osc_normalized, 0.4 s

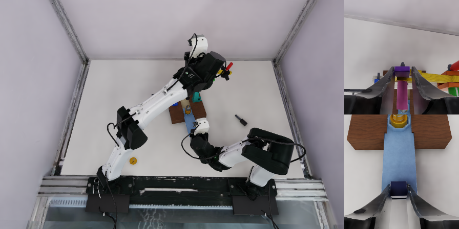R 246 -65 52, 92 20 -34, 22 -98 0, 20. L 430 -30 329, 94 23 -27, 23 -97 -2, 20. Camera -185 27 990, 49 1 -87, 1 -100 -1

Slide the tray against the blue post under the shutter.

[0.068, 0.014, 0.002, 0.000, 0.000, 0.000, 0.99, 0.000, 0.000, 0.000, 0.000, 0.000, 0.000, 1.00]
